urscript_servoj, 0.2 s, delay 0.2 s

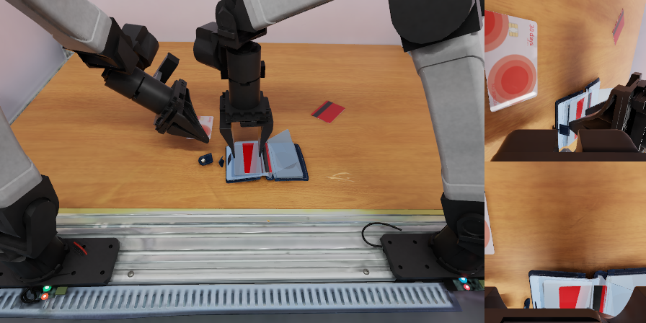R joints 50 125 95 -62 1 49, 219 2 29, -1 -4 -100, 1 -100 4, 47. L joints -17 99 46 -17 48 -29, 229 87 56, 1 -78 -62, 3 -62 78, 0. Camera -196 31 425, 70 -3 -71, -3 -100 2
servoj([0.8743, 2.1806, 1.6620, -1.0889, 0.0258, 0.8606]) # right
rq_move(92) # right
servoj([-0.3013, 1.7232, 0.8109, -0.2901, 0.8445, -0.5054]) # left
rq_move(255) # left

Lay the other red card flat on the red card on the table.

rq_move(42) # right
